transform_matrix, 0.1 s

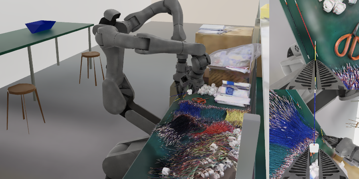R 246 -17 129, -20 66 -73, -61 50 62, 27. L 149 138 19, 1 0 -100, 93 -37 1, 1. Base. Camera 530 -1841 797, -32 88 -34, 94 34 0
right matrix: -0.769 -0.608 -0.198 0.246 -0.565 0.500 0.657 -0.017 -0.301 0.617 -0.727 0.129; gripper: 0.027
left matrix: 0.370 0.929 0.009 0.149 0.929 -0.370 0.001 0.138 0.005 0.008 -1.000 0.019; gripper: 0.001
base: 0.000 0.000 0.000

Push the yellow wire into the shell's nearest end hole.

right matrix: -0.769 -0.608 -0.198 0.246 -0.565 0.500 0.657 -0.017 -0.300 0.616 -0.728 0.130; gripper: 0.000
left matrix: 0.372 0.928 0.016 0.148 0.928 -0.372 -0.005 0.136 0.001 0.017 -1.000 0.034; gripper: 0.000
